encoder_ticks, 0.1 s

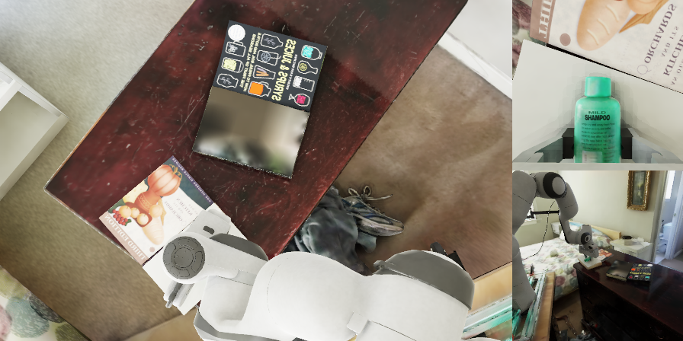R joints 32 37 9 -122 -12 157 59, 414 375 40, -1 0 -100, 60 -80 -1, 39. Camera 375 269 1340, 12 -5 -99, -41 -91 0
2415,2469,2145,664,1906,3839,2717,39

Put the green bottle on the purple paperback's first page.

2424,2468,2138,663,1902,3843,2724,58
